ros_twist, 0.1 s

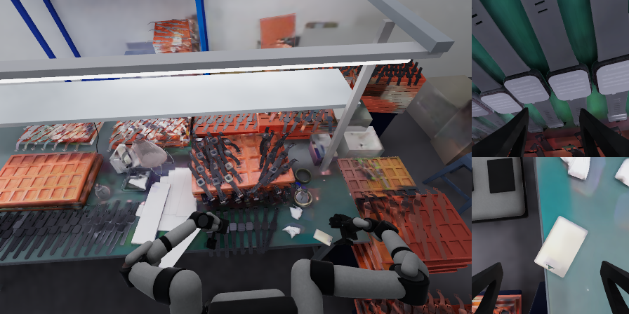R 331 -437 102, 4 49 -87, 100 -8 0, 89. L 424 95 44, 33 -13 -94, 35 94 0, 46. Camera -47 31 1179, 63 -3 -78, -6 -100 -1

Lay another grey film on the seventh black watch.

right_twist: {linear: {x: 0.000, y: 0.000, z: 0.000}, angular: {x: 0.00, y: 0.00, z: 0.00}}
right_gripper: {position: 0.089}
left_twist: {linear: {x: 0.023, y: 0.143, z: 0.018}, angular: {x: -0.03, y: -0.06, z: -0.23}}
left_gripper: {position: 0.048}
